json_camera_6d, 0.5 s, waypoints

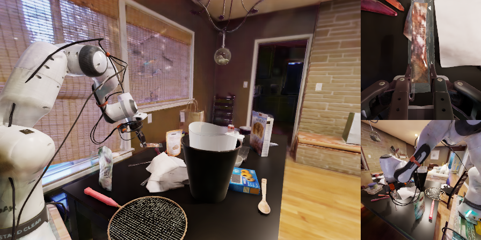R -233 160 1134, 30 91 30, 45 14 -88, 26. Camera 532, 1 -98 -21
{"arm": {"position": [-0.233, 0.160, 1.134], "rotation": [0.839, -0.400, 0.370, 0.455, 0.140, -0.880], "gripper": 0.026}}

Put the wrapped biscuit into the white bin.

{"arm": {"position": [-0.109, 0.068, 0.988], "rotation": [0.375, -0.447, 0.812, 0.912, 0.019, -0.411], "gripper": 0.000}}
